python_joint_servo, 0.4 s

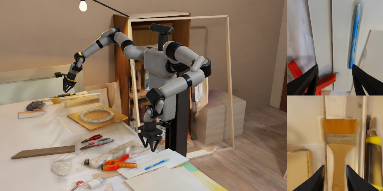R joints -15 107 -31 -98 91 31 -7, 395 -586 83, 40 -16 -90, -17 -98 9, 29. L joints -51 76 -50 -93 -71 -71 -26, 413 386 88, 2 1 -100, -5 100 0, 49. Torso joints 704. Base. Camera 1193 1409 805, -55 -76 -34, -81 59 0
right.servo_j([-0.267, 1.874, -0.532, -1.716, 1.583, 0.541, -0.126])
right.gripper.move(0.029)
left.servo_j([-0.887, 1.320, -0.871, -1.630, -1.237, -1.245, -0.450])
left.gripper.move(0.049)
torso.move(0.704)
base.move(0.000, 0.000, 0.000)

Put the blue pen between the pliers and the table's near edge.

left.servo_j([-0.808, 1.359, -0.820, -1.625, -1.386, -1.251, -0.304])
left.gripper.move(0.050)
base.move(0.000, 0.000, 0.001)
